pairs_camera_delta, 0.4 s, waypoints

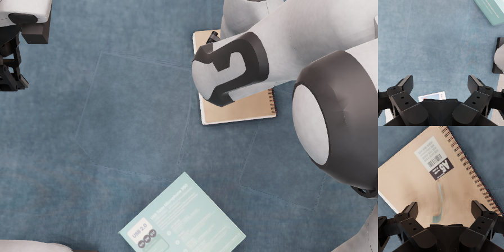R 100 -117 1065, 0 29 96, 88 45 -14, 85. L -249 -105 765, 1 30 95, -1 95 -30, 85. Camera 1020, 0 -29 -96

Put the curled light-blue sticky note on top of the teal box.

R: position x=+0 y=+0 z=-1 rotation rx=+0.0 ry=+0.1 rz=+0.0 grip=-40
